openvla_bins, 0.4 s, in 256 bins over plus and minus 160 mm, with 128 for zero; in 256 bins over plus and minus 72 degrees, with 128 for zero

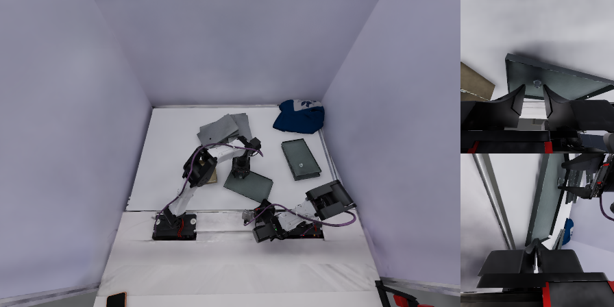R 173 245 953, -32 -43 84, 1 -89 -45, 0. L 50 120 1017, -5 51 86, 100 10 -1, 43. Camera 969, 0 -50 -87

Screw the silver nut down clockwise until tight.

128 128 128 128 128 128 0 128 127 130 129 128 130 123
